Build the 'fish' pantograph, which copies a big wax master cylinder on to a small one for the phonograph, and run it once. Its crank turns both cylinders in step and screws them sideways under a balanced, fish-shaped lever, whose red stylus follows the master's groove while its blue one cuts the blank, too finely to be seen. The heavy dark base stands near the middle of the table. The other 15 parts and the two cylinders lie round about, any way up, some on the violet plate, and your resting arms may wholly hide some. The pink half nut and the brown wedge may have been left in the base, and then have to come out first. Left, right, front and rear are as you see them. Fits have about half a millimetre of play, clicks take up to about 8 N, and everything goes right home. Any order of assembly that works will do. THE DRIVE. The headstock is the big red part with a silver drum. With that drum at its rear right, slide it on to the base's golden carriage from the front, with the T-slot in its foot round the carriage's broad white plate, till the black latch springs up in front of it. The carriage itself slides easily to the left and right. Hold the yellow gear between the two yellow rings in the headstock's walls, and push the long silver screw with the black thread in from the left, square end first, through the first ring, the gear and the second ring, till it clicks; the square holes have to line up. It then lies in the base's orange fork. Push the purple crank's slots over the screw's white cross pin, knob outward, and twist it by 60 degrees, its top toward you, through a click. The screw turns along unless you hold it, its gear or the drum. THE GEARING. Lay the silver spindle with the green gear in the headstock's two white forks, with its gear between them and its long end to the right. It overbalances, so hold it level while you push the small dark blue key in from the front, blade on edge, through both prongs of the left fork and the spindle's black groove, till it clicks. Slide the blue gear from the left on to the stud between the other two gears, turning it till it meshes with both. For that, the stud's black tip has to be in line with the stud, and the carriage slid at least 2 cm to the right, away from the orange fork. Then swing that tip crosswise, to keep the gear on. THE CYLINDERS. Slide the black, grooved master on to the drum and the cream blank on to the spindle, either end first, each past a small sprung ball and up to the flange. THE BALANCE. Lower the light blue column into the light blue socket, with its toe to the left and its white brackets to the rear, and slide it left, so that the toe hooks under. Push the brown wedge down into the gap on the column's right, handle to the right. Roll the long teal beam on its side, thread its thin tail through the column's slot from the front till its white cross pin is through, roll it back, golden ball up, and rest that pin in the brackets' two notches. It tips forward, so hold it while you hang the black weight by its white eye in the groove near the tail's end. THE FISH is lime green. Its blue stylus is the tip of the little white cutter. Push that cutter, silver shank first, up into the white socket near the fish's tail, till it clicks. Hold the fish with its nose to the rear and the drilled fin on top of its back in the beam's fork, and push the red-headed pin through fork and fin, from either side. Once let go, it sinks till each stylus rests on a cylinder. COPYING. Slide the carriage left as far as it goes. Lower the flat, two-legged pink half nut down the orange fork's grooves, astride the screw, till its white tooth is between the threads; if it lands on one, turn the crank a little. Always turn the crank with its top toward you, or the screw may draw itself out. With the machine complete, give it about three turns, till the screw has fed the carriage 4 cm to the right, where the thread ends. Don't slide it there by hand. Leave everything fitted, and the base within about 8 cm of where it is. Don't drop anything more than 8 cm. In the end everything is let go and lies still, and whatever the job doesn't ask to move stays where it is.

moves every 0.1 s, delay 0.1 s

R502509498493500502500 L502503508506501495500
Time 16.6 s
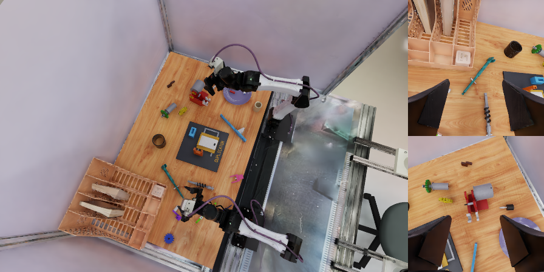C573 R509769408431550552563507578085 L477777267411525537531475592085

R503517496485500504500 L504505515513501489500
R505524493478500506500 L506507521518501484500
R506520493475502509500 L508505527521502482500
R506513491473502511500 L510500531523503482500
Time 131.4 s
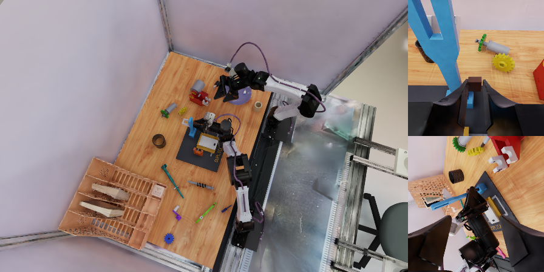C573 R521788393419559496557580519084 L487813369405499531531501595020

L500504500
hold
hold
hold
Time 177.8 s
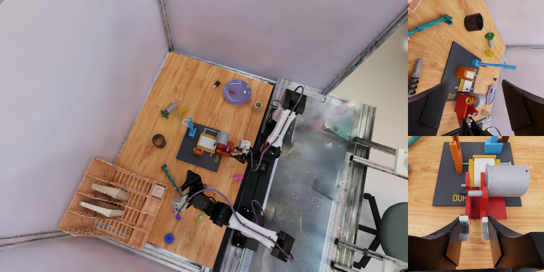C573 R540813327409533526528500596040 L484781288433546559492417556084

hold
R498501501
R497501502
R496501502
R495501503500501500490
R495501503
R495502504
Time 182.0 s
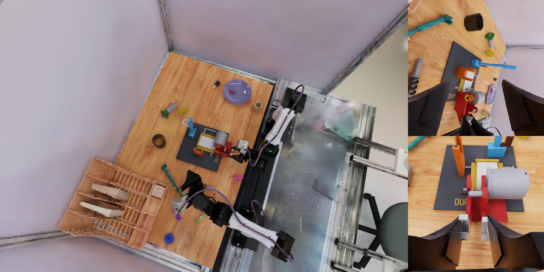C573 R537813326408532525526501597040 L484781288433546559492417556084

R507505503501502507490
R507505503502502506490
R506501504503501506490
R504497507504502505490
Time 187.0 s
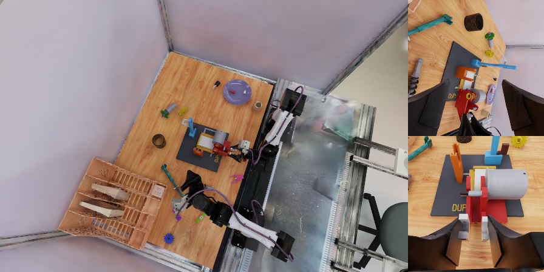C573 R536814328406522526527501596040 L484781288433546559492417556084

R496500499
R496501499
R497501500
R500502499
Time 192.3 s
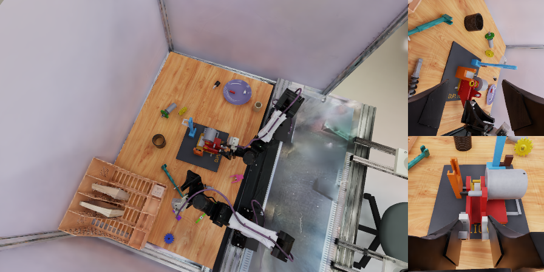C573 R522814332406523526527501596040 L484781288433546559492417556084

R486499506500501501490
R487499506
R491499505
R491498504
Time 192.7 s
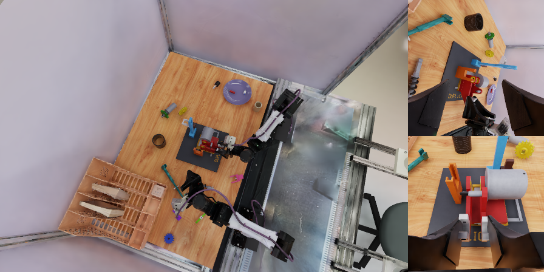C573 R518814333406522526527501596040 L484781288433546559492417556084

R491498503
R488497504
R487497504
R490497502
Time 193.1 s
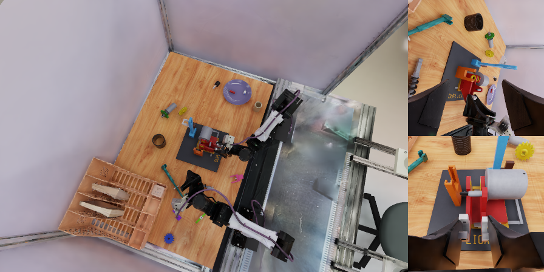C573 R517814334406522526527502596040 L484781288433546559492417556084

R493497501
R495497500
R496497500
R496497500
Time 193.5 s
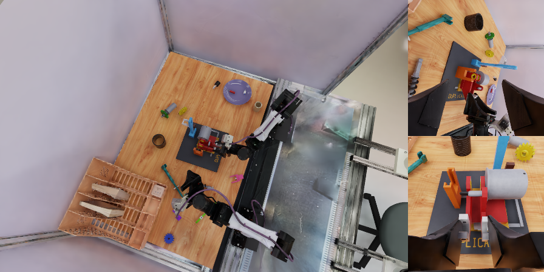C573 R516814335406522526527502596040 L484781288433546559492417556084

R496497500
R496497500
R497497499
R499497499
R499497499
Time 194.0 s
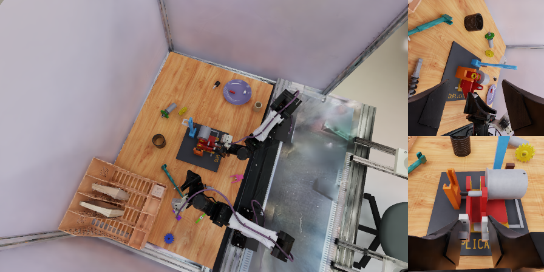C573 R515814335406522527528501596040 L484781288433546559492417556084

R499497499
R499497499
R499497499
R499497499
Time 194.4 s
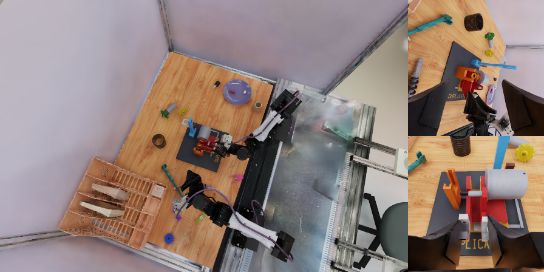C573 R515814335406523527528501596040 L484781288433546559492417556084

R499497499
R499497499
R499497499
R499497499
R499499500
R499500500500500500490
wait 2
R499500500500500500514
R499500500500500500509
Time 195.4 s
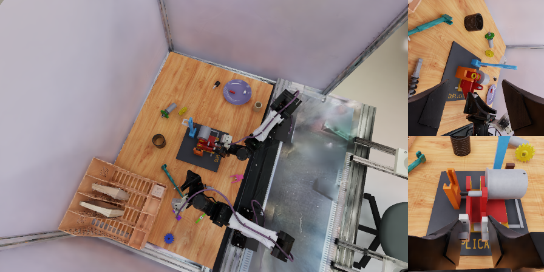C573 R515814335406523527528501596040 L484781288433546559492417556084

R499500500500500500509
R502504502
R505508503
R505508503
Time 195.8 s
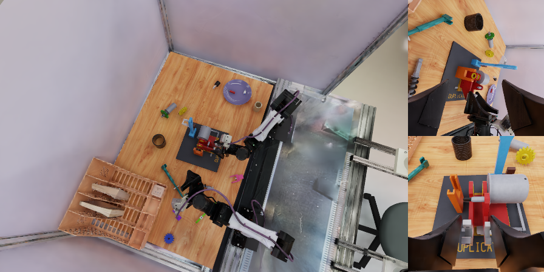C573 R513812334406521527529503596049 L484781288433546559492417556084

R505500503
R505491503
R505477503
R504463502
R502465500
R502476500
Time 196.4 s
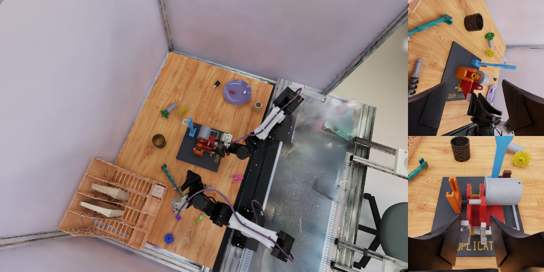C573 R514806335406522528529502596049 L484781288433546559492417556084

R504494501
R504501502503499497500
R503499500
R502498500
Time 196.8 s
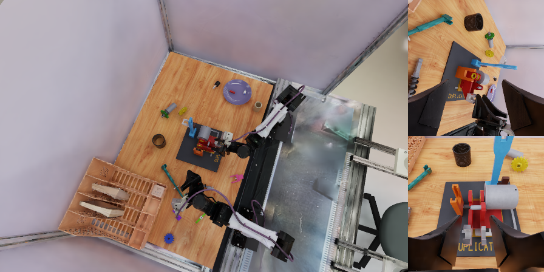C573 R514803335406522528529502596049 L484781288433546559492417556084

R502497499
R501496499
R500495498
R499496497
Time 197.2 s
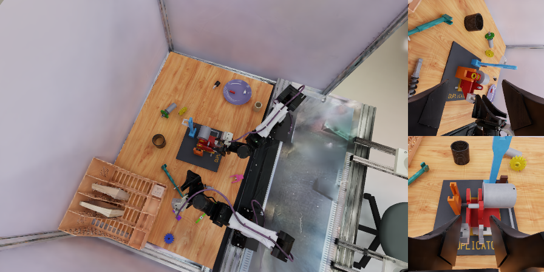C573 R515803336407523528529500596049 L484781288433546559492417556084

R499497497
R499498497
hold
hold
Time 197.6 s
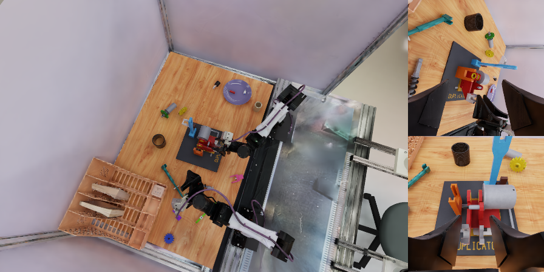C573 R515803335407523528528500596049 L484781288433546559492417556084

hold
hold
hold
hold
hold
L500499500
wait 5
R495486501498501500500 L500507494498499496460
R490472502497501501500 L500514488494498492460
R485460502496502501500 L501521483491497488460
R489469506497502500500 L502517486492498490482
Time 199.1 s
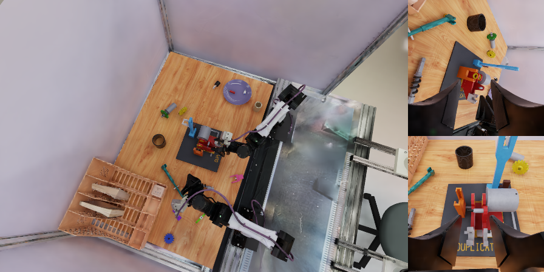C573 R513797334406522526528503596049 L484783286434549557488419557044

R492472510499502499500 L503517484491499489486
R495475513500502497500 L504517482491498489495
R494468514500502497500 L504520478489498487500
R495473512 L505516483491499489500
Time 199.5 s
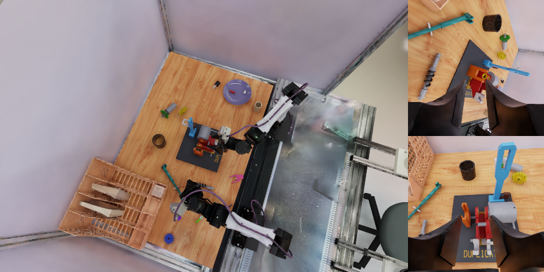C573 R509786334406521527529508595049 L483788281438560550478425562029

R498472514499502498500 L506517482490499489500
R500475517500502497500 L506517480490499488500
R499468519500502497500 L506519476488498486500
R499474516 L505516480490499489500
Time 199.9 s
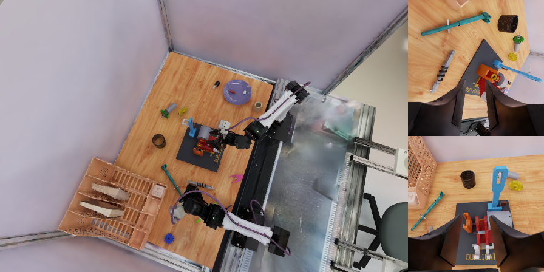C573 R507775337406521528531510595049 L484793276444570544469433567029

R495475518501498497500 L507517479489499488500
R490479520503494494500 L507518475488499487500
R486478521505492493500 L506518472487498486500
R478480518507486491500 L510520466485498482500
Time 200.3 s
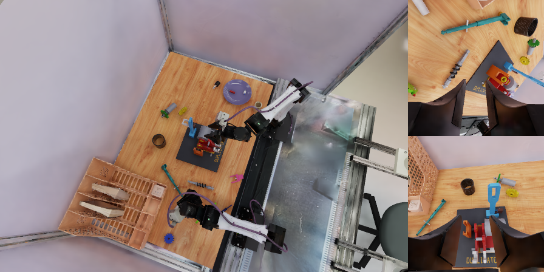C573 R504764342406522527530512595049 L484797271451579536460443572029

R472488513510481489500 L517521462484498479500
R466500510512476487500 L526522460483499476500
R462511507514473486500 L535523460483499474500
R473520499512478488500 L533518472487501479500
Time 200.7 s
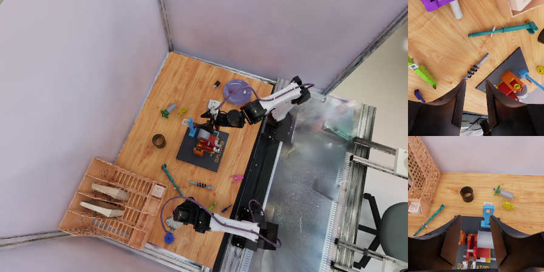C573 R495755349405525516518506598049 L485803261465590524449460576029

R478518498511479490500 L539518479489501481500
R481512499509479493500 L544518484490501483500
R477504504508480496500 L549521485491500483500
R475503512508481498500 L557526487491500483500
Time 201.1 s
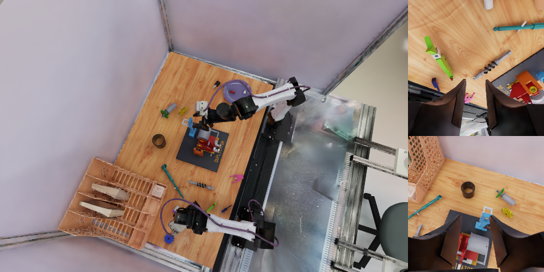C573 R488759351406533501500495600049 L493807256478596517444474578029

R477505511508480498500 L561527490492500485500
R478506510508479499500 L561525493492500486500
R483505506506483499500 L547519494494499489500
R479507508506481499500 L545519493493498489500
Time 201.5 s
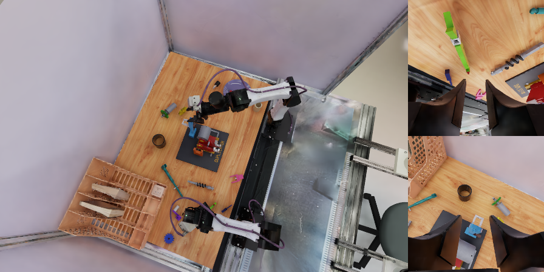C573 R482758357407535490485489598049 L506814254488599512443484581029

R474509510506479498500 L547522491493498489500
R473510512505480498500 L546522491493498489500
R471519515504481496500 L543520490493498490500
R471525511503480493500 L537517490493498491500
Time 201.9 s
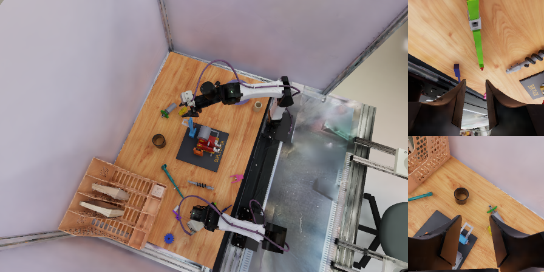C573 R474759362409536478471484594049 L516819254493599508442489581029

R470526510502479493500 L537517489493498491500
R471532514500480492500 L530513490494498492500
R476539517498481491500 L523509491495498494500
R479541518497481491500 L518506492496498494500
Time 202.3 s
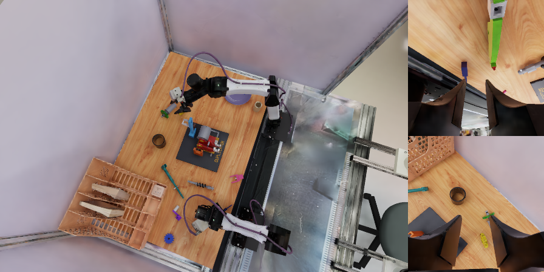C573 R464764368416541465456484588049 L521822253496600506442493581029

R486532511497485493500 L518506492496499494500
R490532511495485493500 L517505493496499494500
R492532513494485494500 L517505493496499493500
R488533519492484495500 L515504494496499494500
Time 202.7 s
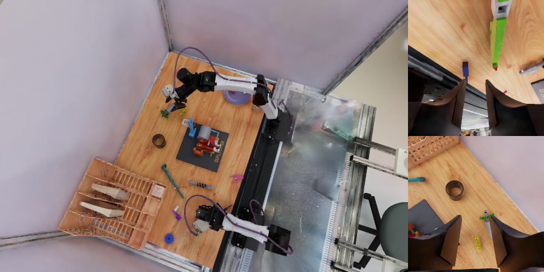C573 R458773374423545455445488582049 L522823252496600505441493580029

R492532518493488494500 L511503495497500496500
R496537519492488494500 L507502497498500497500
R500537517490487494500 L503500498
R499535520489486496500
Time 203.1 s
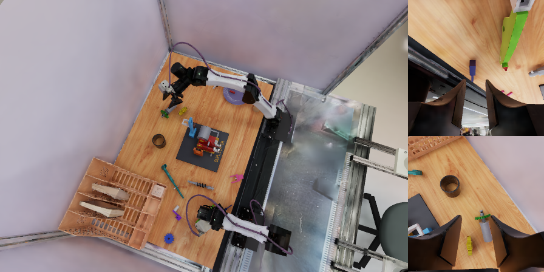C573 R453781382429545446437494578049 L525824251500600503440498580029

R500530517490489497500
R505535520489489496500
R509536518488489497500
R508536521487488499500
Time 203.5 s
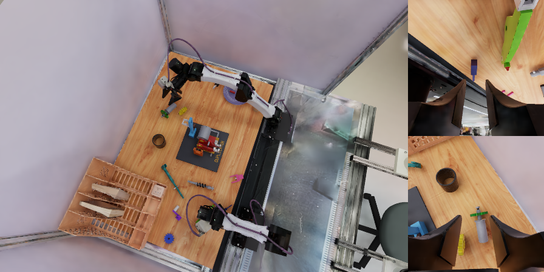C573 R452789389433541438431499573049 L526824251501600502440499580029

R508531517488490499500
R508535516490492500500
R509538513492492500500
R508542512493492501500
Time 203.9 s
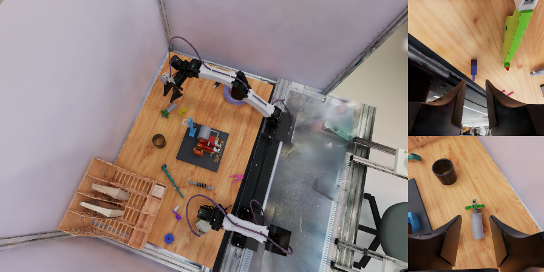C573 R452798397437537432428504569049 L526824251501600502440499580029

R506535509494493501500
R506540509495496501500
R506538506497497501500
R506535504498497502500
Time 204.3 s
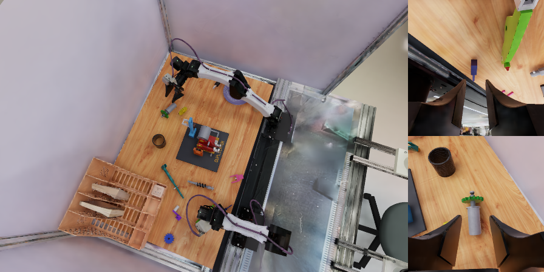C573 R453808400439535429425505566049 L526824251501600502440499580029

R505521504500497504500
R503509505500498505500
R506510504499498504500
R507509503499499503500
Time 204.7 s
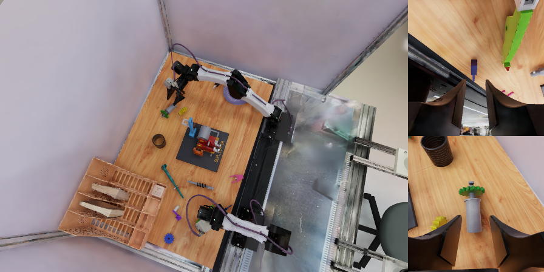C573 R454817401440535429424503565049 L526824251501600502440499580029

R508508502
R507502502499499503500
R506495503500499504500
R506493504501499505500
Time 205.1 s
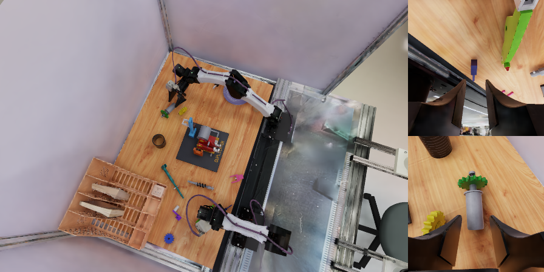C573 R455823401440536428424504565049 L526824251501600502440499580029

R507494503501499504500
R507493503500499503500
R506492503
R506491503
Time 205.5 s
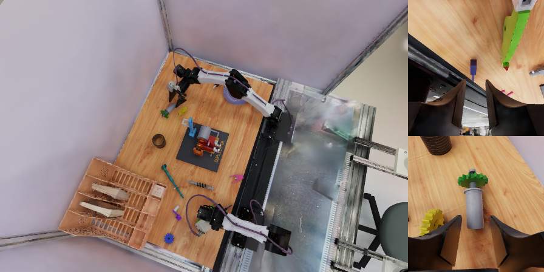C573 R456824401440536429424501565049 L525824251501600502440499580029

R506491503
R506491503
R506491502
R505491502
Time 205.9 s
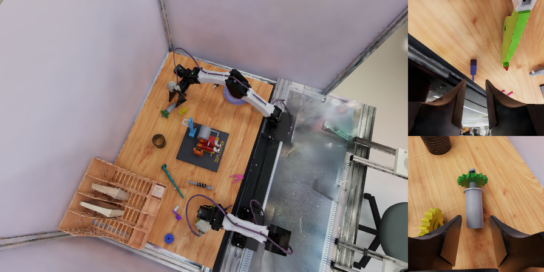C573 R456824401440536429424501565049 L525824251501600502440499580029

R504492500
R502494498
R502498496
R501501497
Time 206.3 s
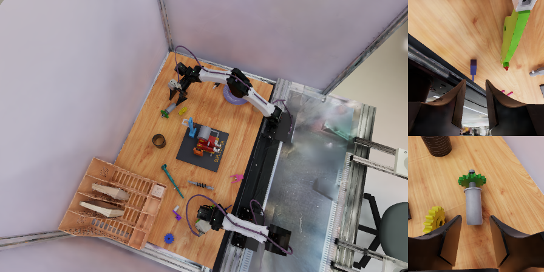C573 R457822403439535429424500565049 L525824251501600502440499580029

R501503498
R500502499
R500502499
R500502499
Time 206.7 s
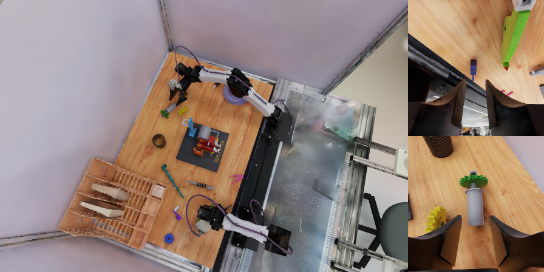C573 R457822402439534428424500565049 L525824251501600502440499580029

R500502499
R500502499
R500502499
R500502499
R500502499
R500502500
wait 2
L504510501499502501500
L507517502499503501500
L509521502498504501500
L512525501
L509523500
L507521500
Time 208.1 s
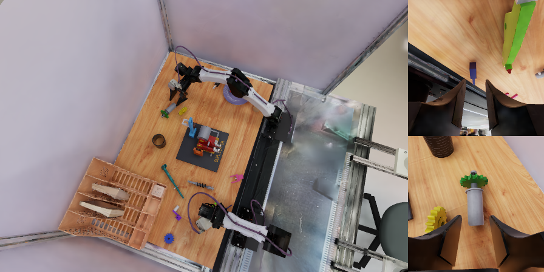C573 R457822402439534428424500565049 L527828252500600502445498583029

L506517499
L506517499
L507517498
L509518498498498499500
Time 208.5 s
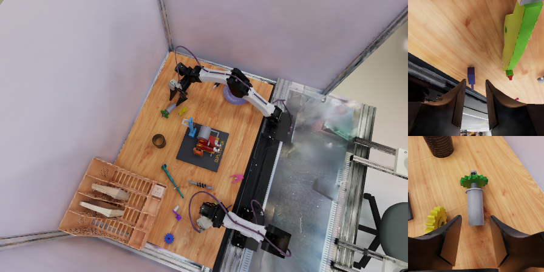C573 R457822402439534428424500565049 L527831253499600502445497583029

L509517498498498498500
L508514497
L507511497498498499500
L508509496
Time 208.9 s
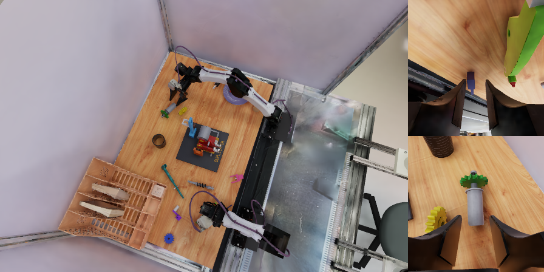C573 R457822402439534428424500565049 L527833254499600502445497583029

L508509496498498498500
L508508496498498498500
L508508496
L508507496
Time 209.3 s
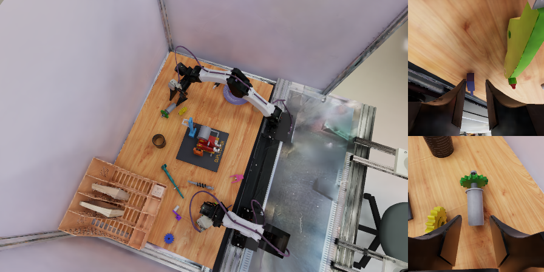C573 R457822402439534428424500565049 L528834253499600502444498583029

L505504497
L502502499
L502502499
L502502499
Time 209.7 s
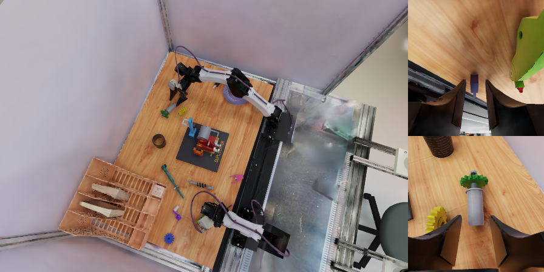C573 R457822402439534428424500565049 L529835253500600501443499582029

L502502499
L502501499
L502502499
L502502499
L502502499
L502502499
L502502499
L502501499500501500472
L502501499500501500472
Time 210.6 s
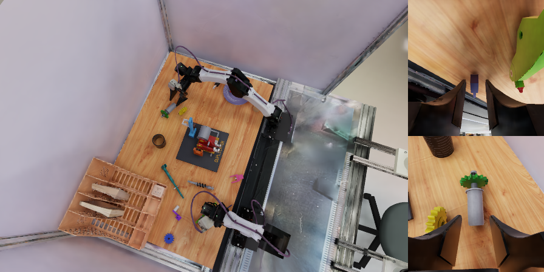C573 R457822402439534428424500565049 L529835253500600501443499582024

L501502499500501500482
L501501499499501499490
L501501499499501499490
L501501499499500499490
L501494499
L501488499
L501475499
L500462499
